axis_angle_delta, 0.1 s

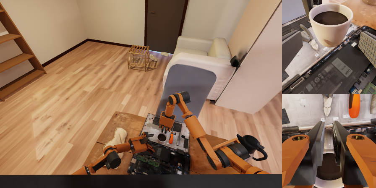R 475 -157 143, -1 0 -100, -42 -91 0, 10. L 409 -97 148, 37 -80 -47, -91 -43 0, 73. Base. Camera 55 1 928, 71 0 -70, 0 -100 0

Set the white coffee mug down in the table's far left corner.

right position: 0.0 0.0 0.0; gripper: 0.0
left position: 0.4 -0.7 -0.3; rotation: -0.14 -0.82 0.56 0.1
base: 0.0 0.0 0.0
